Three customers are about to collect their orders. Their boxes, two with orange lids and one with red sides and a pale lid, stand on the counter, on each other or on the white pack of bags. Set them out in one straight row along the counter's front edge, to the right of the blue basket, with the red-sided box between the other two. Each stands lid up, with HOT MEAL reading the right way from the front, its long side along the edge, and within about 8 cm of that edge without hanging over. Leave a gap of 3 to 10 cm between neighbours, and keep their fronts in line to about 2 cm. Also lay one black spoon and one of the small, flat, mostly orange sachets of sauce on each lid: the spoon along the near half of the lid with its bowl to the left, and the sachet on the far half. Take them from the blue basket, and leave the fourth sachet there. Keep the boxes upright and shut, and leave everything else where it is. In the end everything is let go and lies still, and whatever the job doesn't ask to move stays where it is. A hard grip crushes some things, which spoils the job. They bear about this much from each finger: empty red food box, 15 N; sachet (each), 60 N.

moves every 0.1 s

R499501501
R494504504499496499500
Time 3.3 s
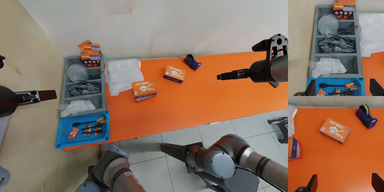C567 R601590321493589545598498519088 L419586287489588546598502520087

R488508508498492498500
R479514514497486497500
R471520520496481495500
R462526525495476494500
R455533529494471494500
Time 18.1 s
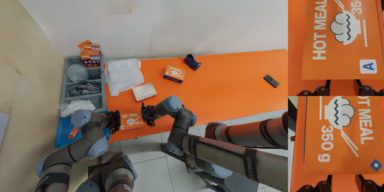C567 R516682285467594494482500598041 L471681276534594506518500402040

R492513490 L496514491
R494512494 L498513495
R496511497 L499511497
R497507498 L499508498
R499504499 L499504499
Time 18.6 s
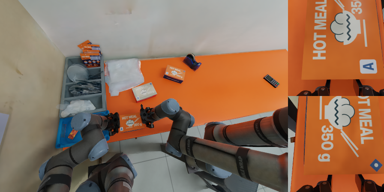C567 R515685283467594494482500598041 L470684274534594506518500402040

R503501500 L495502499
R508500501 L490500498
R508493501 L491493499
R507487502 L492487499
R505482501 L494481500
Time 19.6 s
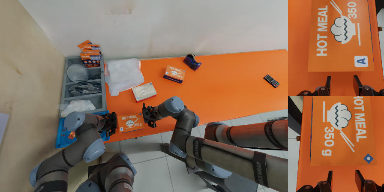C567 R517678283467594493482500598041 L468678274534594506518500402040

R500475500 L498474501
R500478500 L498477501
R500484501 L498483501
R500490501 L498489501
R499494501 L498493500
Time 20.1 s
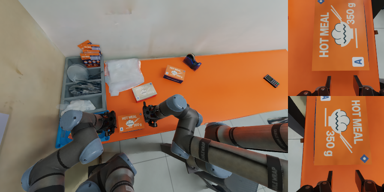C567 R518673283467594493482500598041 L468672274534594506518500402040

R499497500 L498496500
R499498500 L498497500
L499498501
hold
hold
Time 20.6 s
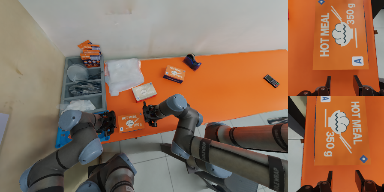C567 R517672284467594493482500598041 L467671274534594506518500402040

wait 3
R500500504
R500499515501499499500
R500499533501497499500
R503499554501495498500
R507499576501492497500
R514500595501491497500
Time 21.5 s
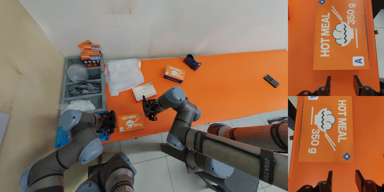C567 R517671295468594493478500598041 L467671274534594506518500402040

R524501610500489498500
R535503619499489499500
R546505621499489500500
R539505593499492500500
R545507587499492501500
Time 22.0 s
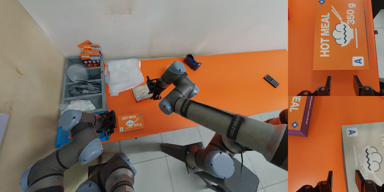C567 R526672328470595490468500595041 L468671274534594506518500402040

R547507578499493502500
R547507571499494502500
R540507557499495502500
R529505539499497502500
R518504523
